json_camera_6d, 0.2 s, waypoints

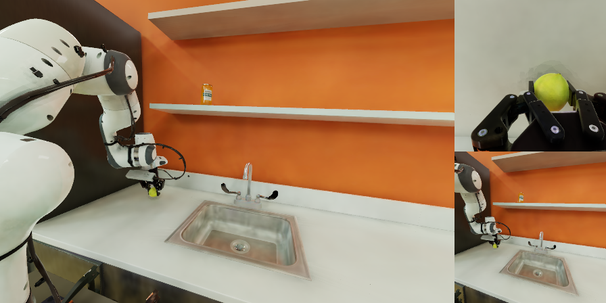R -405 231 933, -2 92 39, -99 -8 14, 48. Camera 423, 5 -99 -15
{"arm": {"position": [-0.405, 0.231, 0.933], "rotation": [-0.160, 0.380, -0.911, -0.987, -0.083, 0.139], "gripper": 0.048}}

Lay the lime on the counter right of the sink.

{"arm": {"position": [-0.393, 0.186, 0.914], "rotation": [-0.152, 0.375, -0.914, -0.988, -0.080, 0.132], "gripper": 0.008}}
